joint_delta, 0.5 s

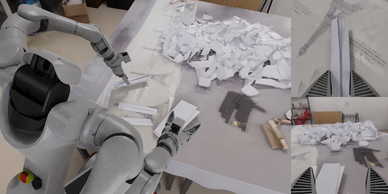R joints -125 3 13 -167 10 -25 6, 345 -274 234, 92 -1 -39, -2 -100 -1, 118. L joints -47 54 123 -98 -96 42 5, 552 193 59, 27 -22 -94, -64 -77 0, 42. Camera -163 -361 985, 55 32 -77, 50 -87 0

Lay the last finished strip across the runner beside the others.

R500500500500500500500499 L511419504518767454245488
